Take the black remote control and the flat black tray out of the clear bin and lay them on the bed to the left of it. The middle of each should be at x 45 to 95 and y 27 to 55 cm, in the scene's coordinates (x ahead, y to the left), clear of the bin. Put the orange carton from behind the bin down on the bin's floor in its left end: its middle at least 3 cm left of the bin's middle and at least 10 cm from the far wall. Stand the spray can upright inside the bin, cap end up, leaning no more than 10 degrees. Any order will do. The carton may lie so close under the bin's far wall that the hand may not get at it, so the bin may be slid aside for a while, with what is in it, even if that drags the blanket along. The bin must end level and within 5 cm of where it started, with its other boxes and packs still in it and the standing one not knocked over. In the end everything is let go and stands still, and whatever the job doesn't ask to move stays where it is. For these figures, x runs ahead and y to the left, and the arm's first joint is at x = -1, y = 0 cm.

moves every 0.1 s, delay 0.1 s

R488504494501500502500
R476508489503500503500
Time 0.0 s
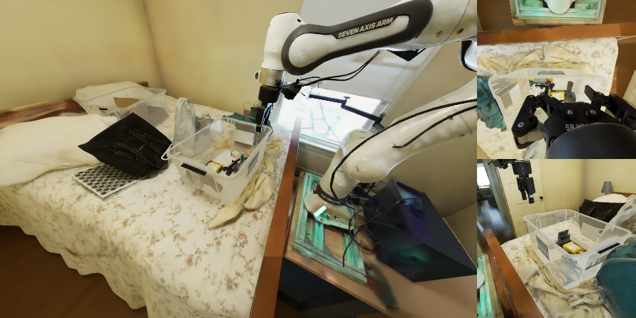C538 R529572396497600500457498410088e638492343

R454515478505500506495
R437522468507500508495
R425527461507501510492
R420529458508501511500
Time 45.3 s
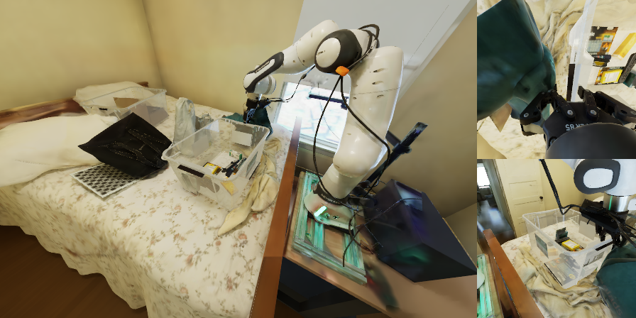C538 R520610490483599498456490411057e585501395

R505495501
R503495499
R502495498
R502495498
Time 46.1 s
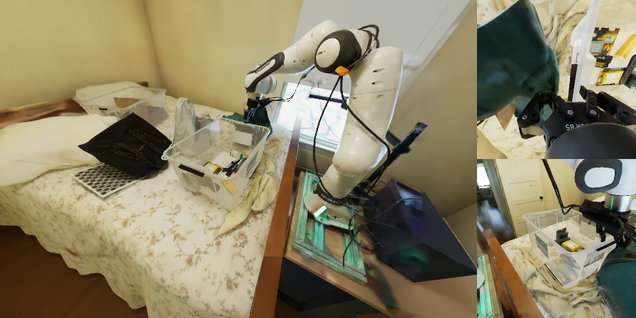C538 R521610492484599499456492410062e586501395

R501499497
R501500496
R501502496
R501503496
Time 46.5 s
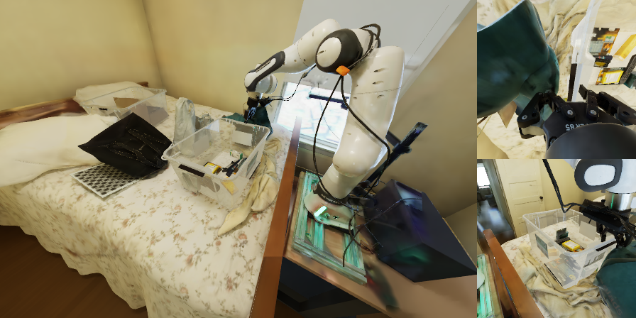C538 R521609492484599499457492410062e586501395

R501503496
R501503496
R500502496
R500502497
R498501497
R498500498
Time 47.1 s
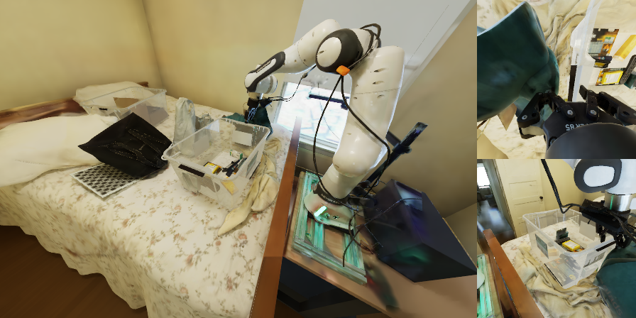C538 R522609491484599499456492411062e586501395

R497499498
R497499499
R497499499
R497499499
R497500499
R498500499
hold
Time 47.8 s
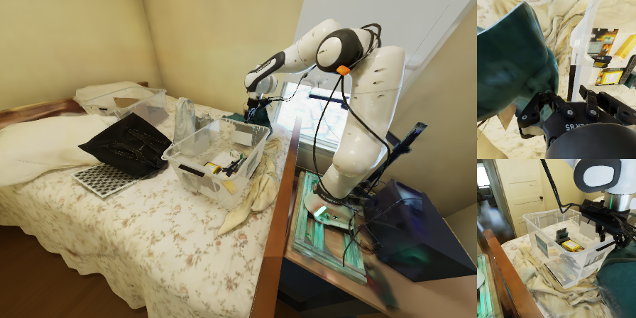C538 R521609491484599499456492411062e586501395

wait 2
R492497495
R485494490
R487478489
R491463491
R491453478499501500500
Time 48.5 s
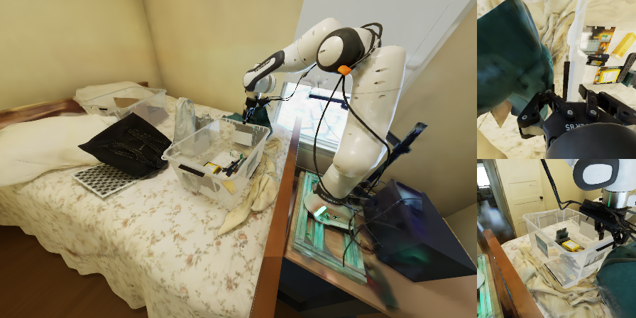C538 R518607488484599498456491411062e586500393

R489447466
R480462446498502498500
R474479430498502497500
R470500421497502497500
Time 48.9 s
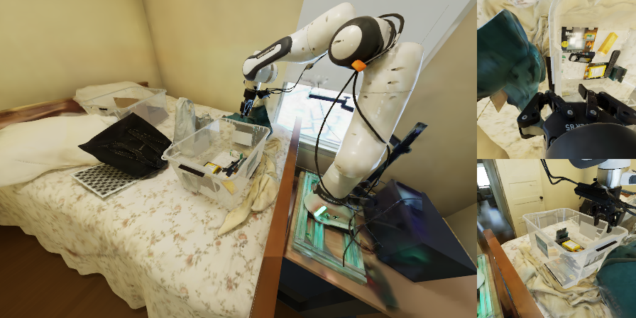C538 R514594481482598497455489412062e589496387

R470512419497502496500
R471524423498502497500
R471531429499503498500
R470540436500503498500
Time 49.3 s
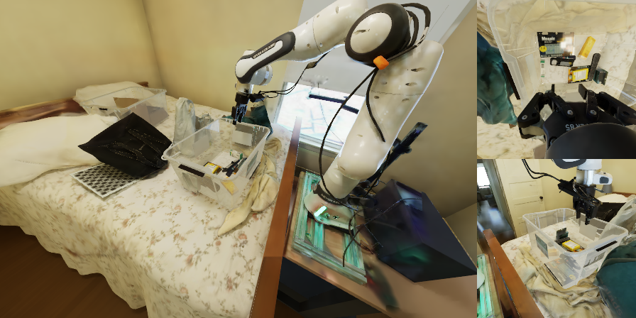C538 R501595452485598490453485413062e590492378

R469547441499504499500
R467551444499504500500
R465554446499504500500
R462557446498504501500
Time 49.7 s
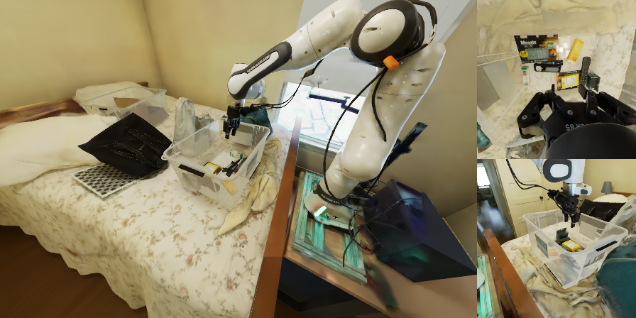C538 R493608431488599488450484415062e587492374

R459559446497504501500
R458559446497504501500
R457560447497504501500
R459556451497504501505
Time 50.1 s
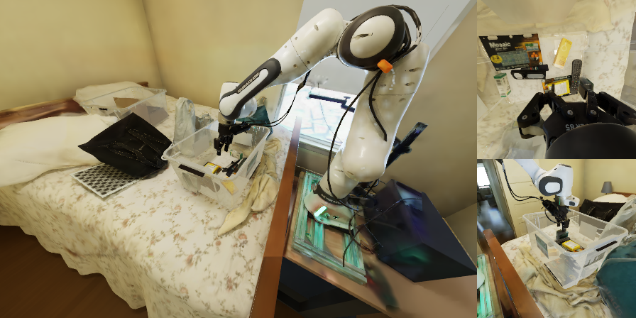C538 R485621414489598486448482417062e581495374

R461552455497504501505
R466540469498504501500
R470530480499503502500
R476518494499503502500
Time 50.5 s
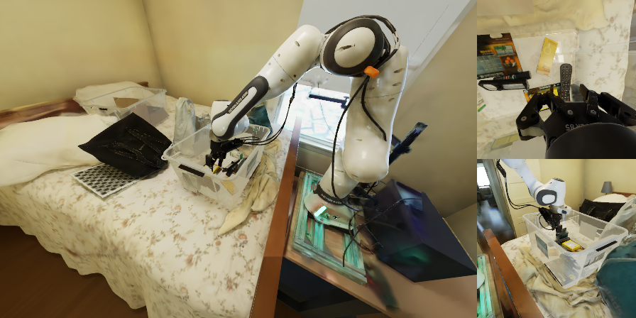C538 R476637396491598483445481418067e570500375

R481510502500502502500
R484506506500502502500
R486505506500502503500
R487505506
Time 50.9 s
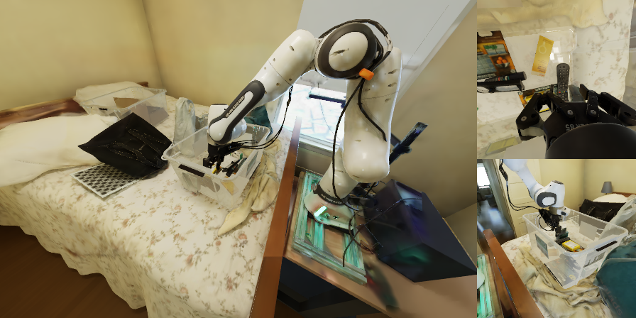C538 R474639394490598483445480419067e567502375

R488506505
R490506505
R492505504
R495503503
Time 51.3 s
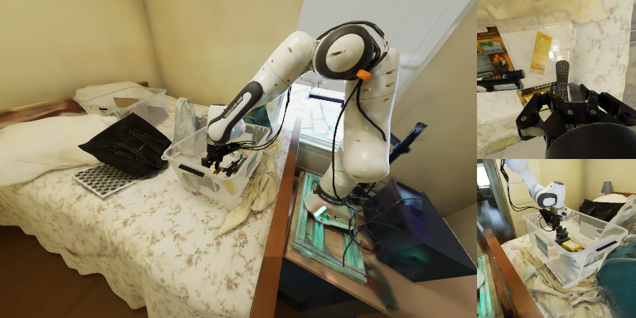C538 R472639395489598483444479420067e567503375

R498501502
hold
R502498500
R502498500
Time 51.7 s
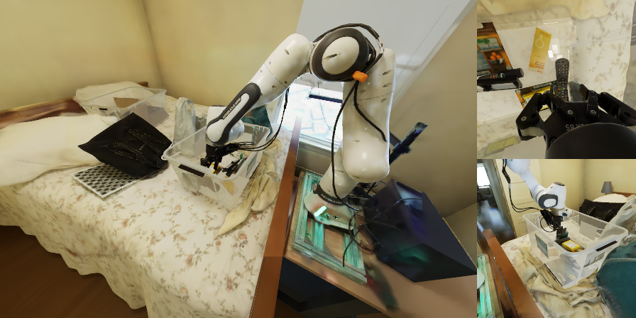C538 R470641395488598483443479420067e565504376

R502498500
R502498500
R502498500
R502498500
R502498500
R502498500
R502498499
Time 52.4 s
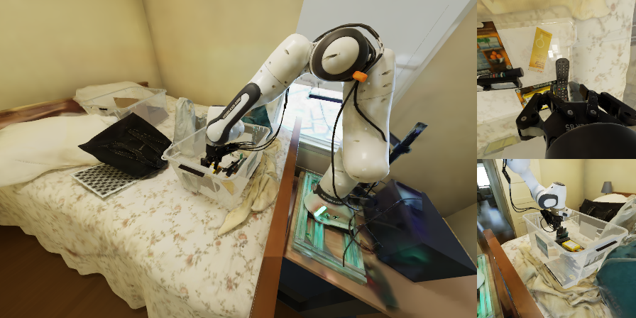C538 R471641395488598483444479420067e565504376

R502498499
R500509498
R498520497500499499500
R495534495
R492544495500498500500
R491543495
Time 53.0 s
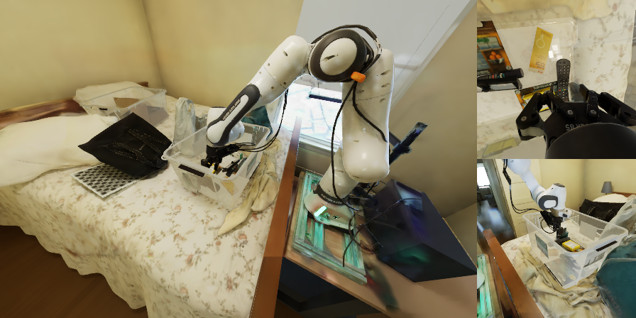C538 R471642395488598483444479420067e564505376

R489541494
R487535495
R486530495
R487523496
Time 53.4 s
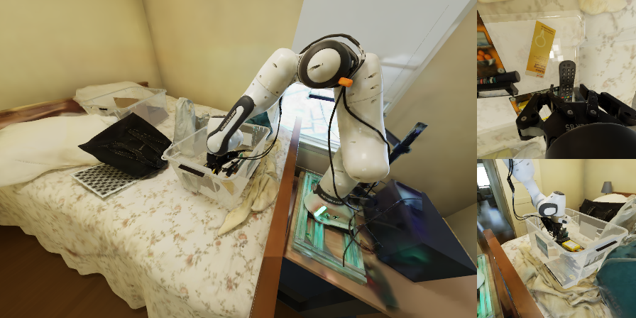C538 R471653394489598483445479419067e559510379

R488520496
R489518496
R490518495
R490518495
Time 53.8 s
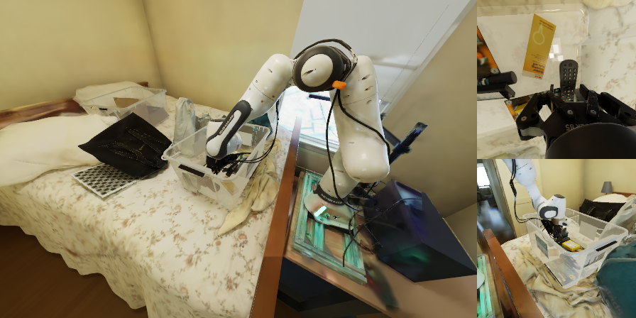C538 R470657394489598483445479419067e557513380

R491517495
R491517495
R491517495
R491515496
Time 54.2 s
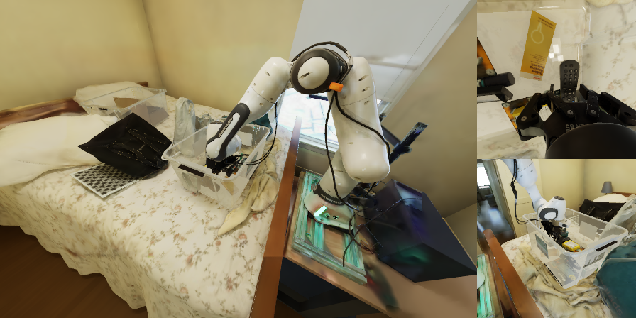C538 R470660393489598483445479419067e555514380

R491513496
R491510497500499500493
R492509497500499500493
R492508496500499500495
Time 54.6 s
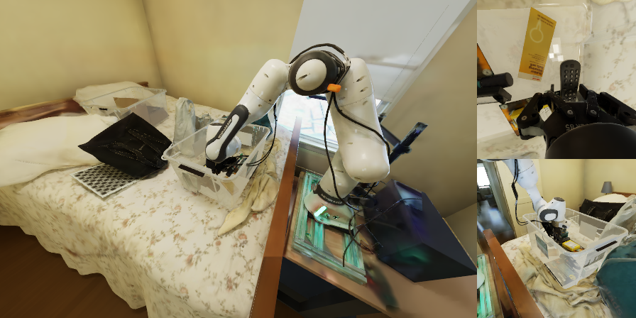C538 R469661393489598483445479419063e554516380

R494508497
R496507498
R498504500
R499501502
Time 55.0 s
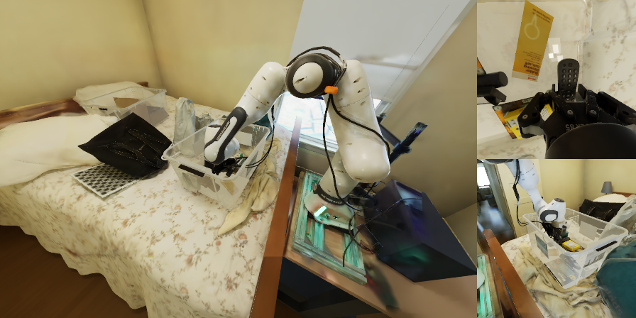C538 R468664392489598482446479418060e553517380

R500499502
R501498502
R502498501
R502498501500500500460
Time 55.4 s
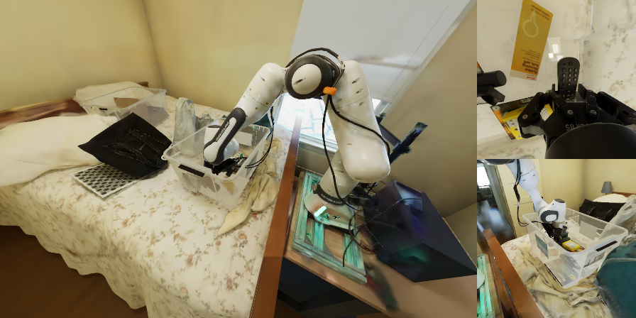C538 R467664392489598482446479418060e552518381

R502498501500500500460
R502498501500500500460
R502498500500500500460
R501498500500500500460
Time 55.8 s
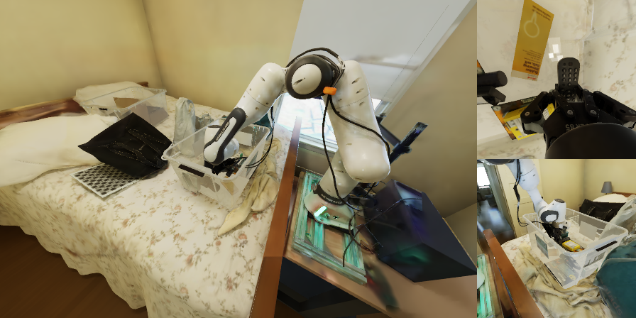C538 R467664392489598482446479418046e552518381

R501498500500500500460
R501498500500500500460
R501498500
R501498500
R501498500
R501498500
R501498500
R501498500
R501498500
R501498500
R501498500
R502499500
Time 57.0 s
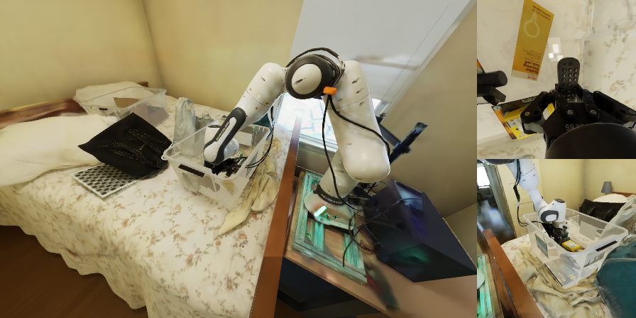C538 R467664393489598482446479418046e552518381

R502499499
R502500499
R502501498
R502501498
R501500499
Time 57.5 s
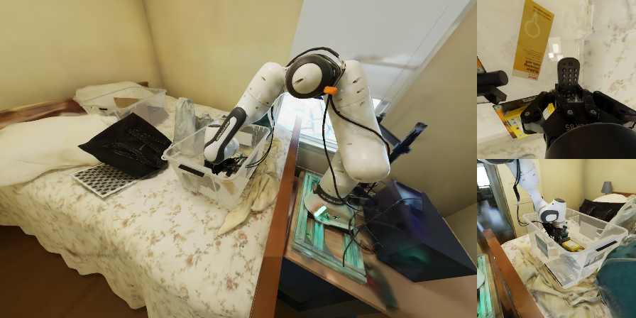C538 R467664393489598482446479419046e553517381

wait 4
R506489500
R512478501
R512455499
R511436497500498500490
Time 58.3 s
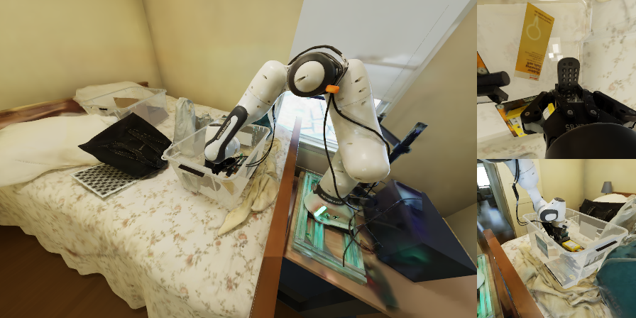C538 R468661393488598483446479419046e555515380

R509418493500496499490
R507408491500496498490
R506403490500496498490
R506404489500497498490
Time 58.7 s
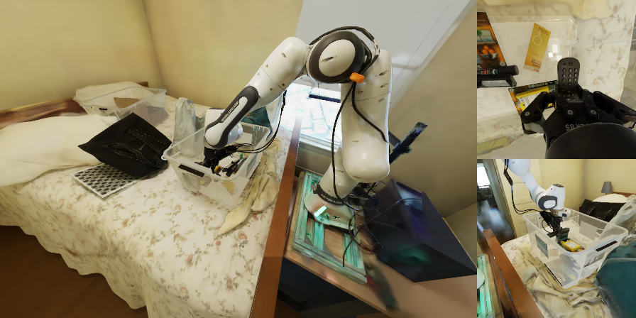C538 R469643392488598483449479417046e563506376

R505406488500497498490
R504408486500497498490
R497414475500497497490
R490419464500497498490
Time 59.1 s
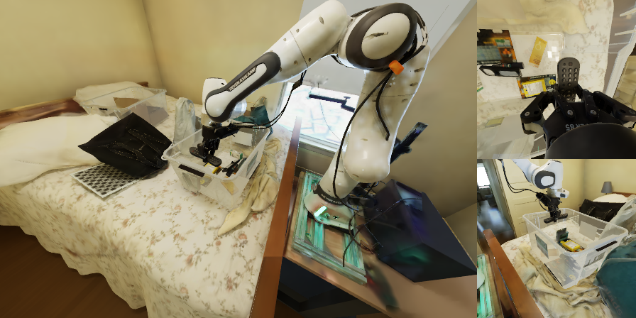C538 R470611389489598482454479414046e579494368

R481437444500497498490
R475454429500497498490
R471475418500497497490
R469490414500497497490
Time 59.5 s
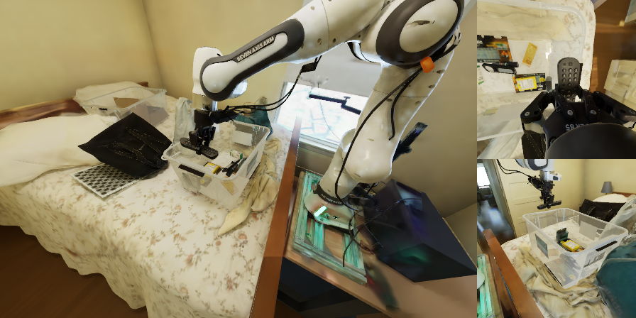C538 R468593377489598483458480412046e586491363

R467498414500497497490
R465501415500498497490
R462504416499498498490
R460506416499498498490
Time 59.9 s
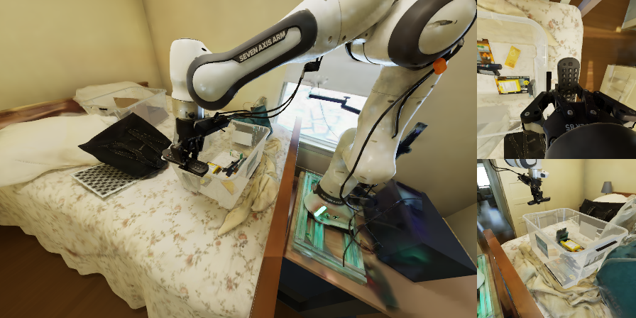C538 R462589346491598484463482409046e583492358

R460521420499497498490
R459534423499497498490
R463558440499497498490
R465576454499498499490
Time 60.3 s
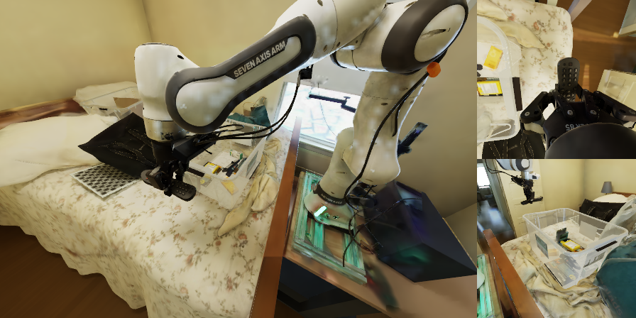C538 R456594323493598484468483407046e574496355

R471590473499498499490
R475596485499499499490
R478596491499499500490
R480594494499498500490
